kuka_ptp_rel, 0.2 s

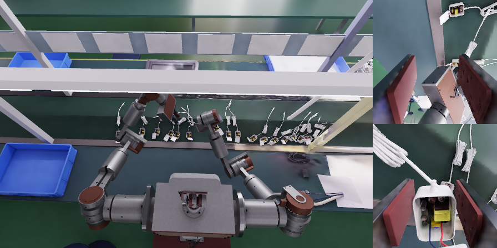R joints 148 -113 -107 -66 -29 111 -10, 580 -128 170, 41 -33 -85, 30 -83 47, 34. L joints -150 -96 124 -85 -60 116 -148, 528 107 321, -10 -42 -90, 99 -12 -5, 36. Camera -127 9 1393, 50 3 -86, 4 -100 -2

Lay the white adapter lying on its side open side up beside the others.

R: PTP_REL {A1 2.49, A2 2.59, A3 6.25, A4 4.81, A5 5.70, A6 0.47, A7 5.88}
R: GRIP(23.5)
L: PTP_REL {A1 -0.11, A2 -0.13, A3 0.19, A4 0.28, A5 -0.18, A6 -0.08, A7 0.01}
L: GRIP(34.1)
